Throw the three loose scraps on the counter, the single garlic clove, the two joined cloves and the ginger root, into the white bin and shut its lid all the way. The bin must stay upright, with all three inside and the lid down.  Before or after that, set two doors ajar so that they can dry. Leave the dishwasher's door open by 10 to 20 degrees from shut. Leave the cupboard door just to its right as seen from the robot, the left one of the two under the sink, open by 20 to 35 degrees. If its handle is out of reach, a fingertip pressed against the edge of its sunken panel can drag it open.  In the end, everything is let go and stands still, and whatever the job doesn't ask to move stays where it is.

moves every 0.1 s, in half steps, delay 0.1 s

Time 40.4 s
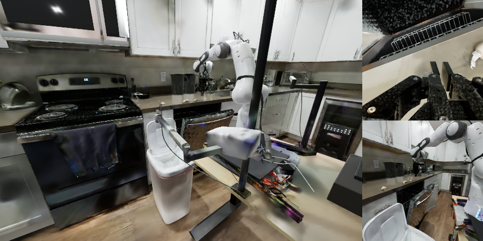C520 R553567623500600500400500492008e580471510

R423512481500512500526
R413514480500514500516
R419518481500514500526
R425522484501512502518
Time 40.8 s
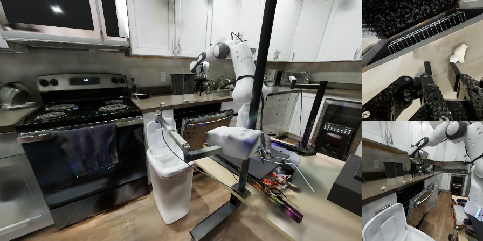C520 R543568620500600499400500497032e577471510

R449534491503508501510
R467542497503506501500
R482550502
R492556503
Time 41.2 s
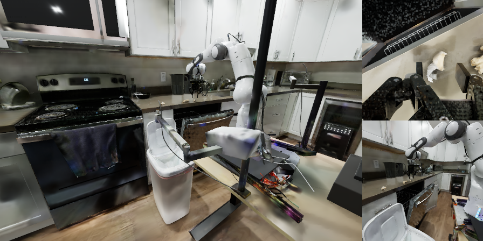C520 R535573619501600499400501502047e574474510

R496550501
R494542499
R494528494
R492518495
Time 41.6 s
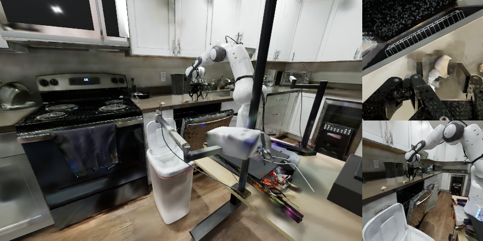C520 R535580620503600499400503502047e572476512

R493510493502500506460
R493506493502500506460
R493504493502500506460
R493504493502500506467
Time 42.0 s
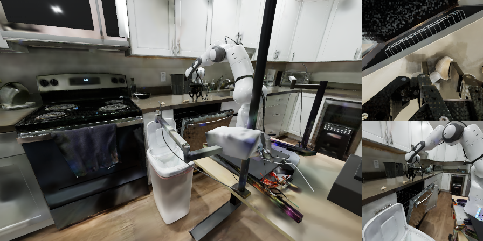C520 R535581620503600500400503502023e572476513

R493506490501500504477
R495506492501500504481
R493506490501500504481
R495506489501500504481
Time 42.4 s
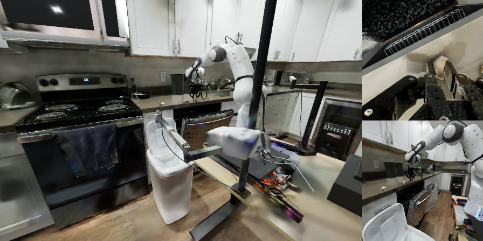C520 R535581620502600500400502502020e572476513

R496506491
R496506491
R496504491
R496504491
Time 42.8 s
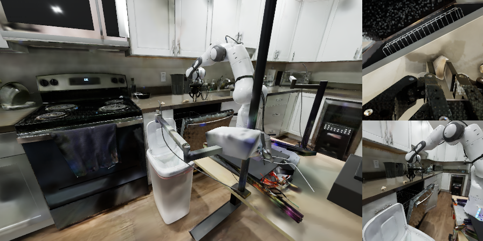C520 R535581620501600501400501502020e573475512

R498494489
R501482490
R506450487
R509418485
